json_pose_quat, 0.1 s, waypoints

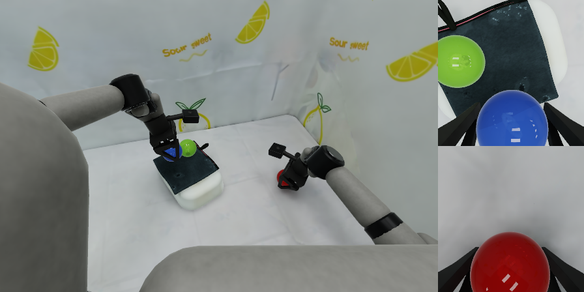R 487 -165 19, 19 28 -94, 83 -56 0, 59. L 497 190 152, -6 -29 -96, -96 -25 13, 60. Base. Camera 61 59 627, 69 0 -72, 0 -100 0
{"right": {"position": [0.487, -0.165, 0.019], "rotation": [0.080, -0.871, -0.460, -0.153], "gripper": 0.059}, "left": {"position": [0.497, 0.190, 0.152], "rotation": [0.132, 0.789, -0.597, 0.065], "gripper": 0.060}, "base": [0.000, 0.000, 0.000]}

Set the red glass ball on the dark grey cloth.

{"right": {"position": [0.487, -0.163, 0.020], "rotation": [0.081, -0.870, -0.460, -0.159], "gripper": 0.018}, "left": {"position": [0.489, 0.191, 0.102], "rotation": [0.139, 0.792, -0.593, 0.052], "gripper": 0.018}, "base": [0.000, 0.000, -0.001]}
